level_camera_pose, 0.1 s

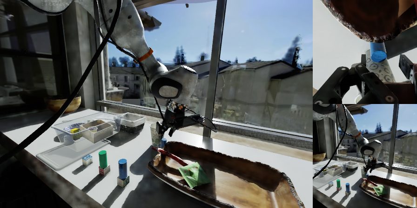R 53 303 627, -20 93 31, -85 -1 -52, 57. Camera 389, 1 22 98, 100 -2 0
R513576407480593531415499448057

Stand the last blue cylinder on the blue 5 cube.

R512580408480593531415500448056
